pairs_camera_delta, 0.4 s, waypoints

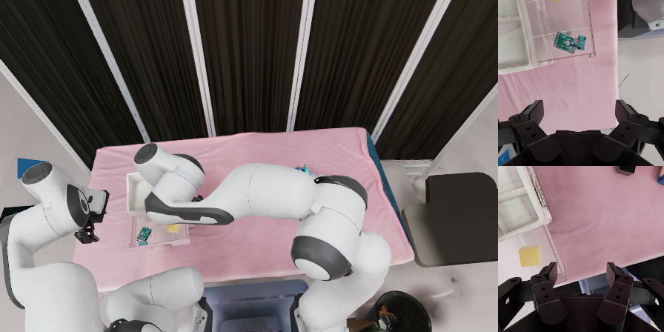R -199 151 1037, 19 56 81, 97 2 -24, 60. L -482 192 985, 3 54 84, 1 84 -54, 85. Camera 1223, -2 -56 -83

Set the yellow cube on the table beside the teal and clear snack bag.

R: position x=-89 y=+37 z=+51 rotation rx=-1.7 ry=-0.6 rz=-3.9 grip=-1 | L: position x=-61 y=+27 z=-15 rotation rx=-1.3 ry=+0.4 rz=+0.4
